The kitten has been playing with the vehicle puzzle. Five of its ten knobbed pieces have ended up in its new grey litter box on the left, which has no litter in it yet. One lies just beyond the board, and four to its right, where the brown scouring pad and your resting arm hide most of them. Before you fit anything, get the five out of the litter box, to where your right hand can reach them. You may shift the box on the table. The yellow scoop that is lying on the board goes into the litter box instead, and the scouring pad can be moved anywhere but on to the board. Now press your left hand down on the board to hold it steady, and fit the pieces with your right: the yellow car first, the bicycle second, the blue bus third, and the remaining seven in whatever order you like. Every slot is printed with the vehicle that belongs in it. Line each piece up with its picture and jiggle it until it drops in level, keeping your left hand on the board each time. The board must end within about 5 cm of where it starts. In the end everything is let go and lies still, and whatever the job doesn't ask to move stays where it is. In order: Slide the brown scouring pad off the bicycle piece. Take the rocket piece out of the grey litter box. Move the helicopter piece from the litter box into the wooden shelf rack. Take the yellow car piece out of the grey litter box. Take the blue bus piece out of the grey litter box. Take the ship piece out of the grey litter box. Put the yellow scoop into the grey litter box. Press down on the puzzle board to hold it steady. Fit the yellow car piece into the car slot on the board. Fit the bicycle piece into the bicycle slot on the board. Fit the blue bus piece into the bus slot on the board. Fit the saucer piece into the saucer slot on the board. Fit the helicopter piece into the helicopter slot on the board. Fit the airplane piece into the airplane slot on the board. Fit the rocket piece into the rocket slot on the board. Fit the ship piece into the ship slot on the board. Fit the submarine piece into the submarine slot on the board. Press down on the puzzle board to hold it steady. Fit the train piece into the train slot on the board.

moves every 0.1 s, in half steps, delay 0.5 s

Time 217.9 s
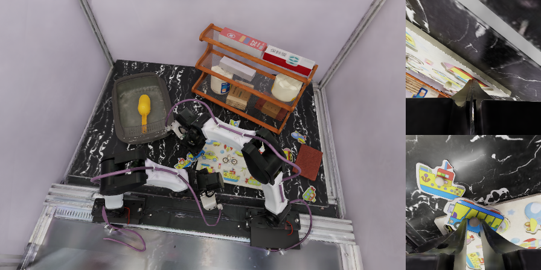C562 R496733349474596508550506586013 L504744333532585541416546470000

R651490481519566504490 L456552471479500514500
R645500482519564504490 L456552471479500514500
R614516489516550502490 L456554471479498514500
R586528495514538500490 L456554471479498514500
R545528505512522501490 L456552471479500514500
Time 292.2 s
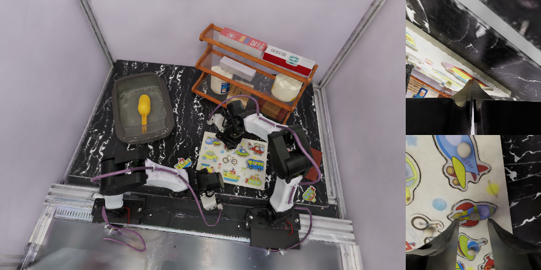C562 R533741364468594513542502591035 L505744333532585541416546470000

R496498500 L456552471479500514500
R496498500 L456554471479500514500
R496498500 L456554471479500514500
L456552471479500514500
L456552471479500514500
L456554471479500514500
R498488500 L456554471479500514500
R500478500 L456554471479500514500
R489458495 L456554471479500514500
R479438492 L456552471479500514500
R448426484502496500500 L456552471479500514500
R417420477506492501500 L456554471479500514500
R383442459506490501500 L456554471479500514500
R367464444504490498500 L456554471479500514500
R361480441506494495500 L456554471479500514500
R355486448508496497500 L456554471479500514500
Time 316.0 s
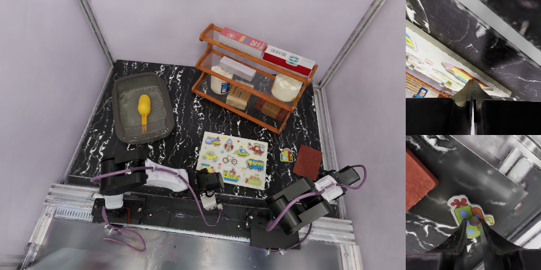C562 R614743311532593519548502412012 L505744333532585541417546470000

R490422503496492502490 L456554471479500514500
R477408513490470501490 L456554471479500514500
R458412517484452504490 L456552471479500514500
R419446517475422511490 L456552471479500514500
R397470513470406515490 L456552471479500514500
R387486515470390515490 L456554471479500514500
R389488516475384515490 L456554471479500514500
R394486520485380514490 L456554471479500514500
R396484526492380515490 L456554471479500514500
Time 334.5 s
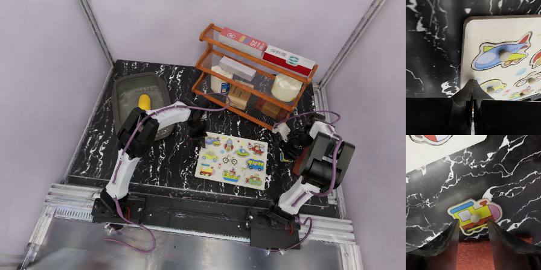C562 R595741352467593517551503586034 L504742366528596496596471495000

L490522497503502508500
L489522495503502508500
L487522495503502508500
R500500500500500500466 L487522495503502508500
R500500500500500500466 L487522495503502508500
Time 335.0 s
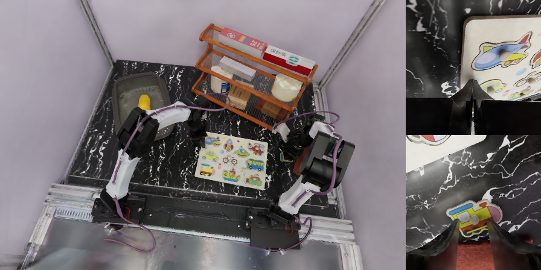C562 R595742352466593517551503586034 L504742366528596496596471495000

R500500500500500500479 L487522495503502508500
R500500500500500500490 L487522495503502510500
R500500500500500500490 L489522495503502510500
R500500498500500500490 L488522497503502510500
R500488498 L488522497503502510500
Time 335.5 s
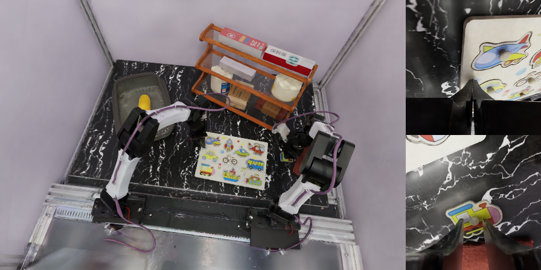C562 R595743352466593517551503586022 L504742366529596496596471496000

R500478498 L488522497503502510500
R494452499500502500490 L487522495503502510500
R490426499500506498490 L487524495503502510500
R464408498498520496490 L488524497503502510500
R439398499497534492490 L488522497503502510500
R400422489491558489490 L488524497503502510500
R377450475484578486490 L487524495503502510500
R363480465480598486490 L487524495503502510500
R364492467482612484490 L487524495503502510500
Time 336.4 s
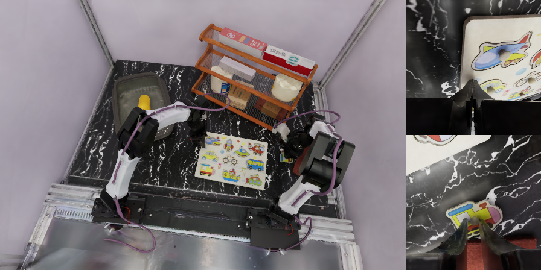C562 R594740351466593515552505585011 L504742366529596496596471496000

R367494481492622483490 L487524495503502510500
R368492488502628482490 L487524495503502510500
R362490491510632483490 L487524495503502510500
R354488494516634484490 L486524498503502510500
R349488499523638485490 L486524498503502510500
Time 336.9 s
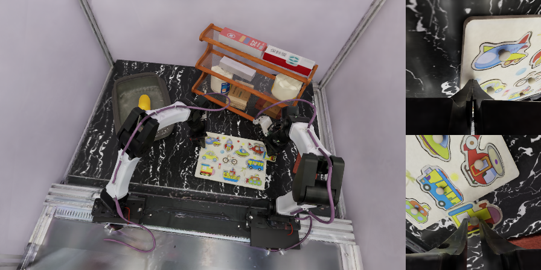C562 R572729348473595516569507572011 L504742366529596496596471496000

R342488505527640487490 L485524496503502510500
R350494511531634489490 L487526495503502510500
R362502509535626490490 L487526495503502510500
R399514511533606490490 L485526496503502510500
R433522515531586491490 L485526496503502510500
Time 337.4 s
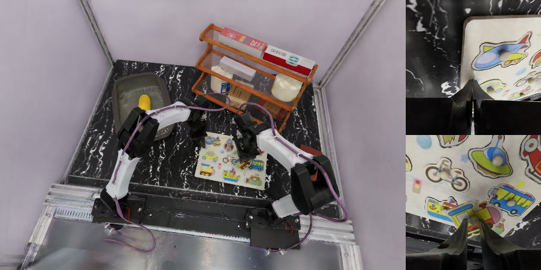C562 R542730340492598516597504525011 L504742366529596496596471496000

R479516525527560493490 L485526496503502510500
R500508534523540493490 L485526496503502510500
R503500530522522496490 L485526496503502510500
R501498526520512496490 L487526495503502510500
R500500520517508494490 L487526495503502510500
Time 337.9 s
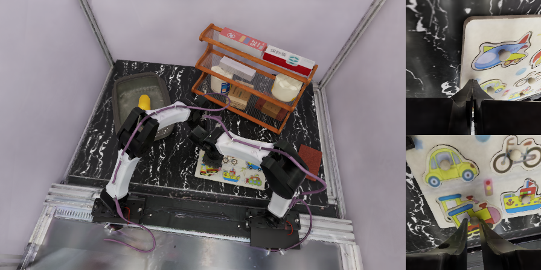C562 R509735337512597522592497462011 L504742366529596496596471496000

R502502516515504492490 L487526495503502510500
R504504514513502492490 L485526496503502510500
R506504515513502492490 L485526496503502510500
R506502515513502492490 L485526496503502510500
R508502513513502492490 L487526495503502510500
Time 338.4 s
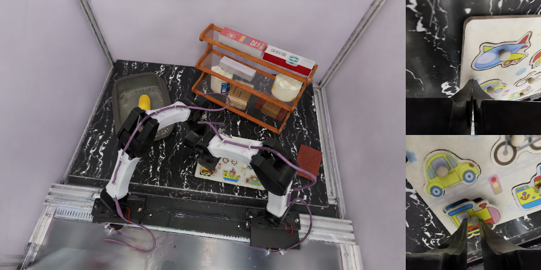C562 R506738339517596524583499444011 L504742366529596496596471496000

R508500513513502491490 L487524495503502510500
R510498515513502491490 L487524495503502510500
R510498517513502491490 L487526495503502510500
R512496519513502492490 L485524496503502510500
R512494519513500492490 L485526496503502510500
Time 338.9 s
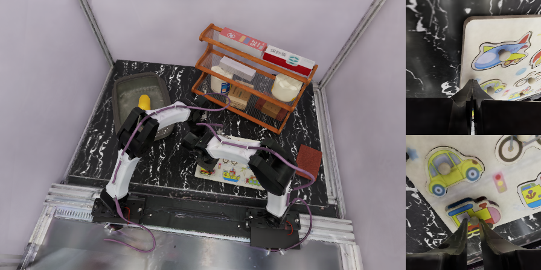C562 R505739338517596524582500443011 L504742366529596496596471496000

R510494517511500493490 L487524495503502510500
R508496513509500495490 L487526495503502510500
R505496509506500495490 L487526495503502510500
R503496506 L485526496503502510500
L485526496503502510500
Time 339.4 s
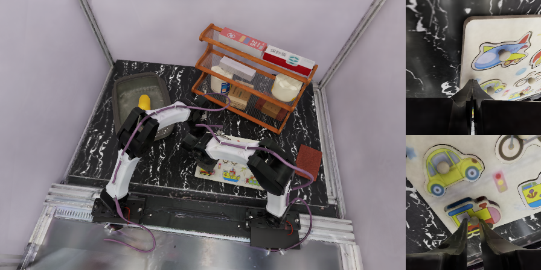C562 R505740338518595525582500443011 L504742366529596496596471496000

L485526496503502510500
L487526495503502510500
L487526495503502510500
R495500494500500502490 L487524495503502510500
R491502493502500502490 L487524495503502510500
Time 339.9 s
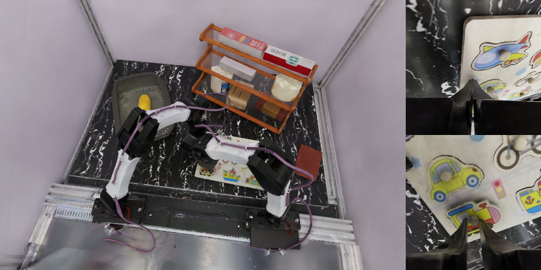C562 R506740340521593529582500443011 L504742366529596496596471496000

R489504491 L487524495503502510500
R491506491504498504490 L485526496503502510500
R493506495 L485524496503502510500
R498508498 L485526496503502510500
R500506498 L487524495503502510500
R500506500 L487524495503502510500
R502506498 L487526495503502510500
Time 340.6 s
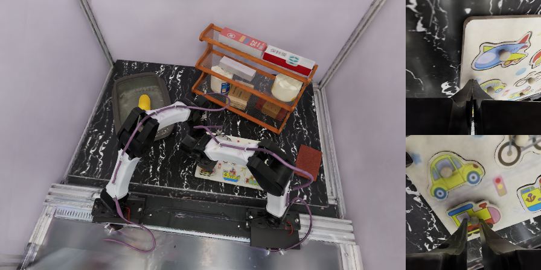C562 R505740339521593530582500443011 L504742366529596496596471496000

R502504498 L487524495503502510500
R502504498 L487526495503502510500
R502504498 L485526496503502510500
L485526496503502510500
L485526496503502510500
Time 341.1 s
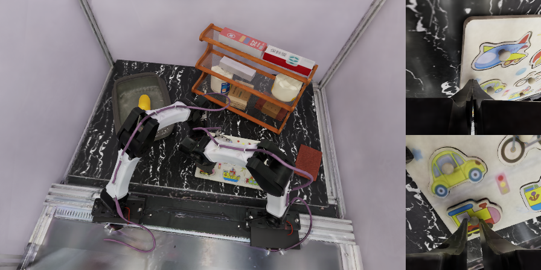C562 R504740339520593531582501443011 L504742366529596496596471496000

L487526495503502510500
L487524495503502510500
L487524495503502510500
L485526496503502510500
L485526496503502510500
